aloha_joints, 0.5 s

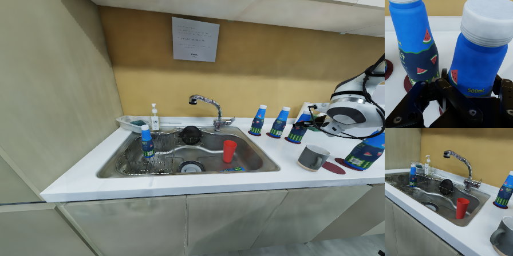R joints -30 34 -5 -97 104 154 60, 692 -421 115, 85 -9 -52, -9 -100 2, 63. Camera 122 382 379, 89 -13 -43, -12 -99 5
[-0.516, 0.590, -0.080, -1.700, 1.822, 2.694, 1.048, 0.72]

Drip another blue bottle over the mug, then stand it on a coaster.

[-0.512, 0.588, -0.084, -1.706, 1.833, 2.692, 1.035, 1.00]
